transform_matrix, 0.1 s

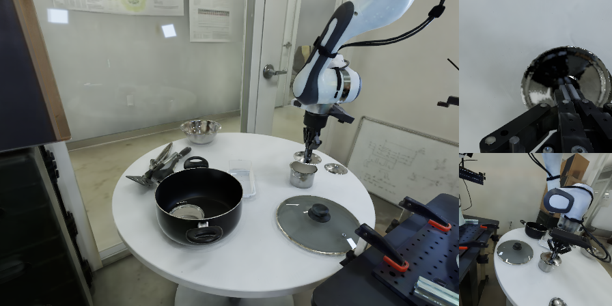R 544 -141 108, 2 0 -100, -85 52 -2, 2. Camera 42 555 515, 73 -51 -45, -56 -83 3
matrix: -0.521 -0.853 0.021 0.544 -0.853 0.521 -0.003 -0.141 -0.008 -0.019 -1.000 0.108; gripper: 0.002

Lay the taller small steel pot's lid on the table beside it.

matrix: -0.635 -0.773 -0.006 0.560 -0.773 0.635 0.000 -0.185 0.004 0.005 -1.000 0.113; gripper: 0.000
